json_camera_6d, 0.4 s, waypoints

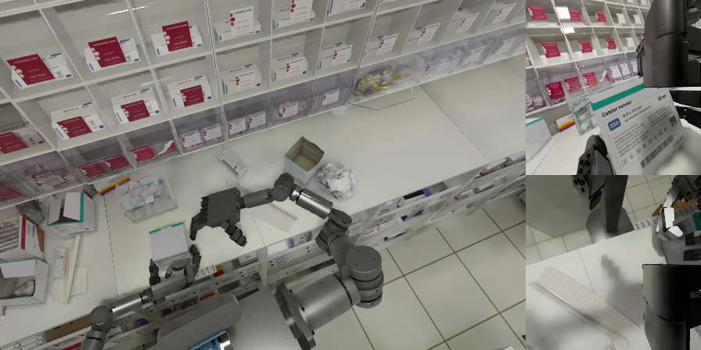R -131 223 1227, 34 61 72, 67 38 -64, 162, tips -101 2 163, -212 -170 119, -192 -197 120, -51 -80 42, -35 -101 41. L -370 323 1244, -39 -80 46, 86 -49 -12, 113, tips -104 20 158, -174 157 132, -142 170 142, -47 84 41, -29 104 40. Camera 1305, 0 -53 -85
{"right": {"position": [-0.131, 0.223, 1.227], "rotation": [0.666, -0.693, 0.277, 0.666, 0.384, -0.639], "gripper": 0.162, "thumb": [-0.101, 0.002, 0.163], "index": [-0.212, -0.170, 0.119], "middle": [-0.192, -0.197, 0.120], "ring": [-0.051, -0.080, 0.042], "little": [-0.035, -0.101, 0.041]}, "left": {"position": [-0.370, 0.323, 1.244], "rotation": [-0.321, -0.346, -0.882, 0.863, -0.490, -0.122], "gripper": 0.113, "thumb": [-0.104, 0.020, 0.158], "index": [-0.174, 0.157, 0.132], "middle": [-0.142, 0.170, 0.142], "ring": [-0.047, 0.084, 0.041], "little": [-0.029, 0.104, 0.040]}}

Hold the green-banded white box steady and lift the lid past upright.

{"right": {"position": [-0.133, 0.224, 1.229], "rotation": [0.665, -0.693, 0.277, 0.667, 0.386, -0.637], "gripper": 0.162, "thumb": [-0.101, 0.002, 0.163], "index": [-0.212, -0.170, 0.119], "middle": [-0.192, -0.197, 0.120], "ring": [-0.051, -0.080, 0.042], "little": [-0.035, -0.101, 0.040]}, "left": {"position": [-0.368, 0.324, 1.244], "rotation": [-0.314, -0.342, -0.886, 0.855, -0.508, -0.107], "gripper": 0.105, "thumb": [-0.103, 0.019, 0.158], "index": [-0.174, 0.157, 0.132], "middle": [-0.142, 0.170, 0.142], "ring": [-0.047, 0.084, 0.041], "little": [-0.029, 0.104, 0.040]}}
